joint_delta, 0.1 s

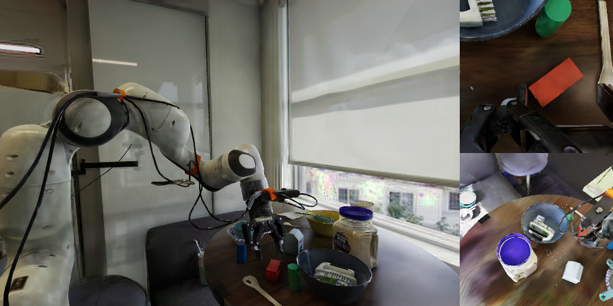R joints 2 3 5 -119 -29 113 -72, 539 -29 53, -2 -45 -90, -100 -6 5, 74. Camera 156 -548 397, 44 90 -6, 90 -44 -2

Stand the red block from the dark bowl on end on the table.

R520581501612489391636495
